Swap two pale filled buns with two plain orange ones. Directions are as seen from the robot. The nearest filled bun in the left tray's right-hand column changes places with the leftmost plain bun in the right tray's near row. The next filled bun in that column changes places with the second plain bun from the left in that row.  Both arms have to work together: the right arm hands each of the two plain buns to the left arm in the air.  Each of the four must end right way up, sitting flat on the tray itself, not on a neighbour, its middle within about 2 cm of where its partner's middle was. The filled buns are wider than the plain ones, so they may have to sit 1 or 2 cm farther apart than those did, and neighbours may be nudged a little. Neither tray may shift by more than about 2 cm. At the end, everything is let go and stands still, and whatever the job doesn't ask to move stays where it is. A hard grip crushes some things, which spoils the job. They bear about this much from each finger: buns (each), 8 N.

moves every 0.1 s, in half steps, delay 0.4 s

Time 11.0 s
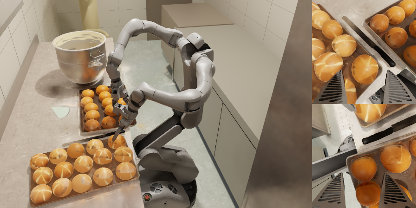C535 R445788639515599498401515507111e462666701 L440785580460591515537501593119e544683532 E500539

hold
R503526499 L495526502
R505552498 L490552505
R507562498 L492564510
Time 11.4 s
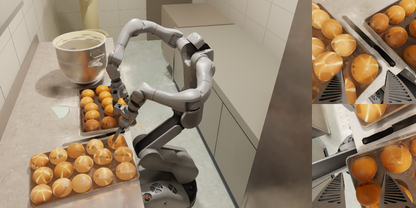C535 R445788639515599498401515507111e462666701 L441786580461591515537501593119e544683532 E500539

R507560498 L492562510
R504548499 L495550509
R504538501 L497540508
R500520500e497524503 L498522506
R498506499e497516503 L501508503
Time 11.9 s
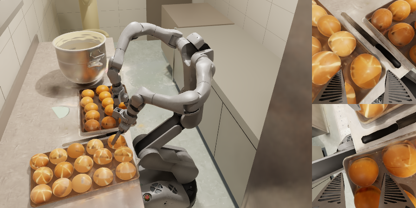C535 R446797638515599498401515506111e460672700 L438794580460591514537502593119e541686533 E500539

R496498499
R494496498
R494496498
R494496498
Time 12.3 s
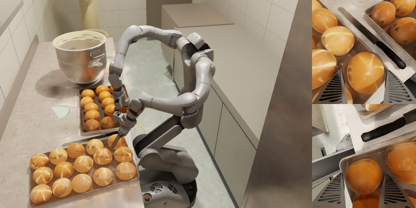C535 R447804639515599499401515506111e460677700 L437801581460591515537501593119e539690534 E500539

R496498499
hold
hold
hold
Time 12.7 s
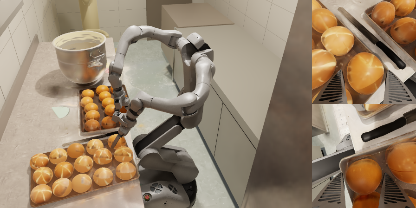C535 R447804639515599499401516507111e460677700 L437801581460591515537501593119e539690534 E500539

R498500499500498500484 L499500502501500498478
R498500499500498500484 L499500504501500498478
R503500499501500498486 L501500504498502499484
R503500499500500500493 L502498501498500499494
hold
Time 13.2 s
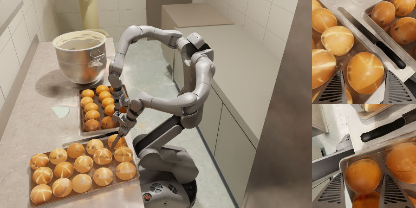C535 R446804639515599499401515506106e460677700 L437801581461591515537501593112e539690534 E500539

hold
hold
hold
R500498500501500498505 L499500502500500500505
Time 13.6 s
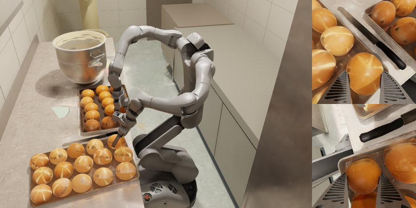C535 R446804638515599499401515506088e460677700 L437801581461591515537501593091e539690534 E500539

R500500500501500498505 L499500502500500500505
R496500501499500502496 L500500500500500500495
R497502503499500502494 L500500500500500500493
hold
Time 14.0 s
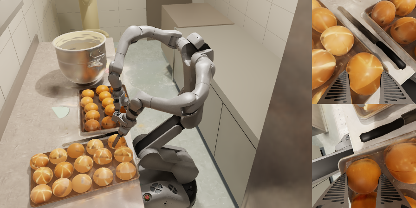C535 R446804638515599499401515506089e460677700 L437801581461591514537501593091e538690534 E500539

hold
hold
hold
R498472499 L500474500
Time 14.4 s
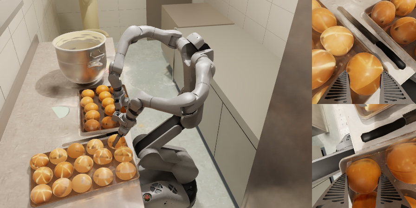C535 R447804638515599499401515506088e460677700 L437801581461591514537501593090e538689534 E500539

R500444500 L500448500
R498412499 L495416496
R499390496 L496400494
R498400495 L494408494
R497418497 L494424494
R498454499 L495458496
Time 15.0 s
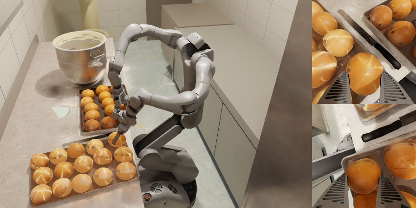C535 R446799639515599499401515506088e460674701 L438796582462591515537501593090e539688534 E500539

R496482499 L495484496
R500496500
hold
hold
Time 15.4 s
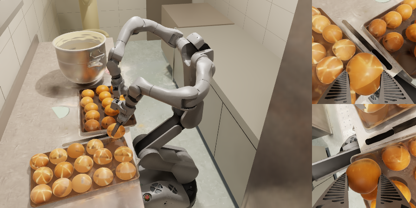C535 R447780638516599498401516506088e462663702 L438778582462591515538501593090e540680534 E500539

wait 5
R479500518495512496500 L504500531502508501500
R456502535492524493500 L508500562502514501500
R427506557486538491500 L512500598500520500500
R417508568482546490500 L513500619500524500500
R412512575481550487500 L515502631502528501500
R413512573480552484500 L515500632501528503500
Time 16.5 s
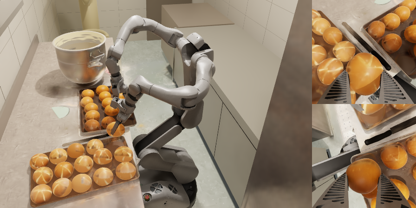C535 R444778640517598496402517511088e462663706 L438777584461591516540501592090e539679534 E500539

R410512574481552487500 L515500632502528501500e444488538
R411514577481550487500 L515500632502528501500e440484544
R429512564485542488500 L508514622501524503500
R440516555488534492500 L511538614501522503500
